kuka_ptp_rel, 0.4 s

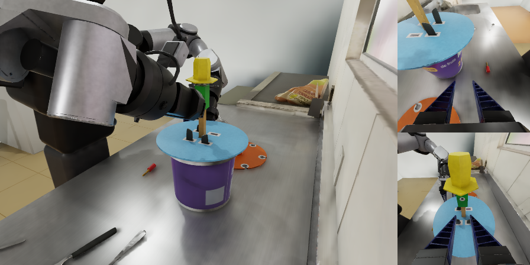R joints 82 -149 -91 -80 9 -61 3, 431 -47 253, -5 91 -41, 100 5 0, 35. L joints -53 88 -61 -112 -36 -40 -6, 335 118 105, 8 -83 -56, -100 -7 -4, 44. Camera 666 -477 424, -42 81 -41, 89 46 0

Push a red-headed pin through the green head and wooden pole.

R: GRIP(35.4)
L: PTP_REL {A1 9.49, A2 -10.91, A3 -5.32, A4 -6.43, A5 -4.90, A6 11.31, A7 8.56}
L: GRIP(45.1)
